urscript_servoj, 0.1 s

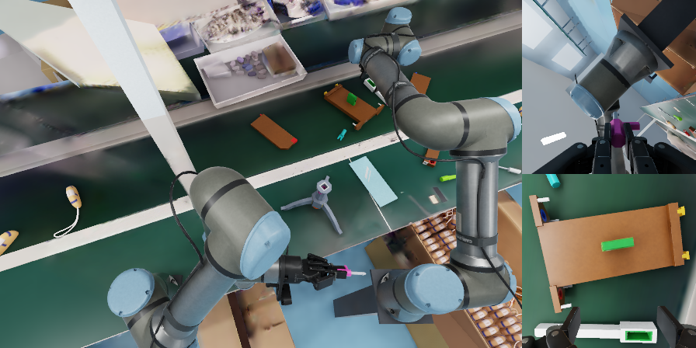R joints -83 -143 -49 -78 91 -114, 830 -413 77, -1 5 -100, 86 51 1, 88. L joints -141 -134 -142 -268 49 138, 48 -168 168, -5 -99 -9, 71 3 -71, 18. Camera -80 39 1008, 46 1 -89, -1 -100 -2
servoj([-1.4518, -2.4999, -0.8557, -1.3665, 1.5919, -1.9920]) # right
rq_move(0) # right
servoj([-2.4621, -2.3454, -2.4780, -4.6857, 0.8494, 2.4061]) # left
rq_move(203) # left

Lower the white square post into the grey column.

servoj([-1.5330, -2.6177, -0.7313, -1.3519, 1.5481, -2.1053]) # right
rq_move(254) # left
